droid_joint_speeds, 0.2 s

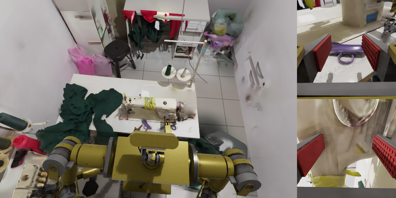R joints -124 96 -146 84 -128 -56 19, 381 -108 132, 99 9 -11, -11 -1 -99, 69. L joints -48 -78 147 -100 115 31 -96, 273 65 69, 79 -49 -36, -53 -85 0, 46. Camera -40 21 1326, 42 2 -91, 8 -100 1

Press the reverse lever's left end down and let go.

[0.03, 0.00, 0.01, -0.09, -0.01, -0.03, 0.07, 0.14, 0.00, 0.00, 0.00, 0.00, 0.00, 0.00, 0.00, 0.42]
